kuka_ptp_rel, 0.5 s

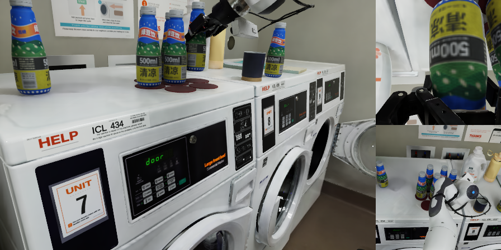R joints -11 14 -11 -91 46 147 -54, 766 -244 137, 79 8 -61, -7 100 4, 63. Camera 202 432 145, 61 -72 -33, -75 -66 5

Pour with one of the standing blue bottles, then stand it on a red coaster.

PTP_REL {A1 -0.42, A2 0.14, A3 0.78, A4 -1.45, A5 2.09, A6 1.67, A7 -2.39}
GRIP(23.0)
